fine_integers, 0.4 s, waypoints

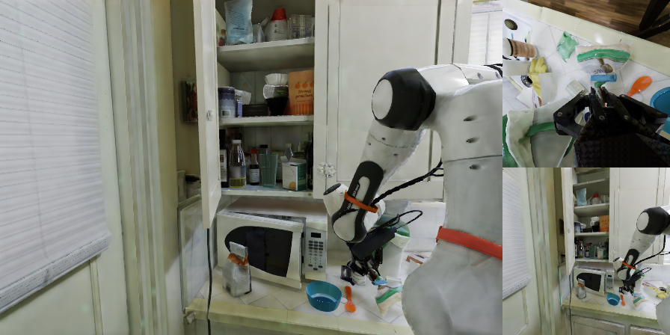R 381 -340 98, -23 -40 -89, 28 85 -45, 23. Camera -71 434 560, 85 -52 -10, -53 -85 -1
38102,-33959,9773,-4997,-28610,6615,2271

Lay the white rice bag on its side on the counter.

38148,-33842,8098,-4838,-28693,6249,33
